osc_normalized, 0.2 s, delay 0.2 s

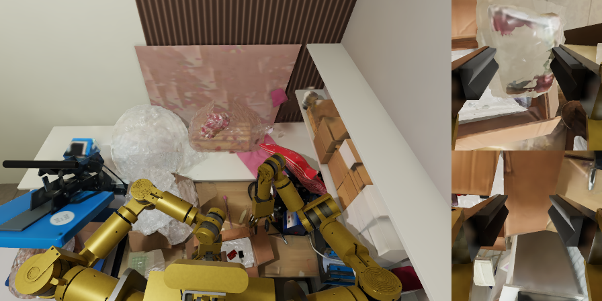R 334 -183 187, -21 -6 -98, 32 -95 -1, 44. L 172 62 164, -18 14 -97, -12 98 17, 52. Camera -102 -38 1292, 63 4 -77, 6 -100 1

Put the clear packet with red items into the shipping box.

[0.000, 0.000, 0.000, 0.000, 0.000, 0.000, 0.03, 0.127, -0.015, -0.219, -0.019, -0.130, 0.048, 0.77]
